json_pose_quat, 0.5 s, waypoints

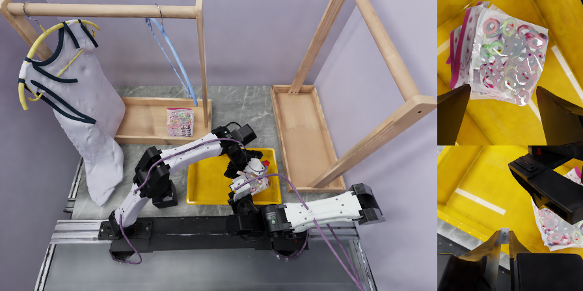R 102 -106 120, 79 39 -47, 45 -89 2, 10. L 208 -157 90, -30 -50 -81, -82 57 -5, 84. Camera -123 -39 936, 47 -2 -88, -1 -100 1
{"right": {"position": [0.102, -0.106, 0.120], "rotation": [0.110, -0.833, -0.202, -0.502], "gripper": 0.010}, "left": {"position": [0.208, -0.157, 0.090], "rotation": [0.261, 0.437, -0.845, 0.163], "gripper": 0.084}}

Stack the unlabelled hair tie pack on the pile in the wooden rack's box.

{"right": {"position": [0.102, -0.107, 0.120], "rotation": [0.110, -0.833, -0.202, -0.503], "gripper": 0.000}, "left": {"position": [0.207, -0.153, 0.083], "rotation": [0.260, 0.443, -0.844, 0.155], "gripper": 0.085}}
